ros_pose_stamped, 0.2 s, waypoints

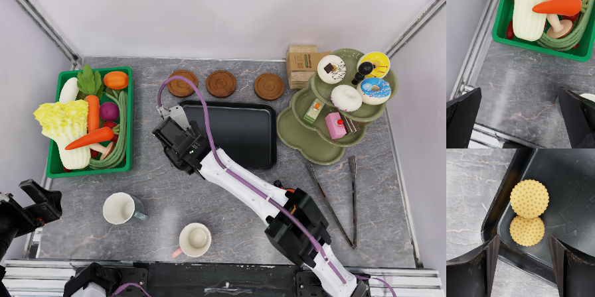R 379 121 44, 50 27 -82, 47 -88 -1, 61. L 195 420 222, 73 28 -62, 35 -94 0, 92. Camera 150 2 766, 31 0 -95, 2 -100 0
right_pose: {position: {x: 0.3791, y: 0.1206, z: 0.0437}, orientation: {x: -0.927, y: -0.228, z: -0.287, w: 0.077}}
right_gripper: {position: 0.0608}
left_pose: {position: {x: 0.1947, y: 0.4199, z: 0.2223}, orientation: {x: -0.885, y: -0.161, z: -0.428, w: 0.080}}
left_gripper: {position: 0.0922}

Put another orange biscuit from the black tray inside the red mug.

right_pose: {position: {x: 0.3857, y: 0.1201, z: 0.0217}, orientation: {x: -0.927, y: -0.229, z: -0.289, w: 0.078}}
right_gripper: {position: 0.0610}
left_pose: {position: {x: 0.1949, y: 0.4199, z: 0.2226}, orientation: {x: -0.885, y: -0.162, z: -0.429, w: 0.085}}
